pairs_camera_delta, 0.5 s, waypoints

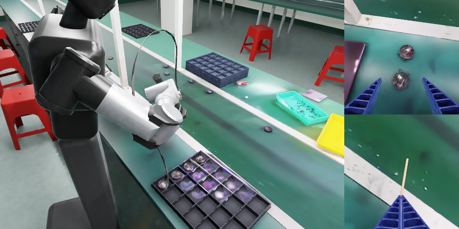R 37 39 1168, 27 41 87, 95 4 -31, 3. L -338 -98 1323, 45 30 84, 74 41 -54, 75. Camera 788, 0 -80 -60

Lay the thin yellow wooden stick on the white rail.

R: position x=-14 y=-10 z=+15 rotation rx=-0.5 ry=-13.5 rz=-13.4 grip=-3 | L: position x=+0 y=+0 z=+0 rotation rx=-0.1 ry=+0.0 rz=+0.0 grip=+1
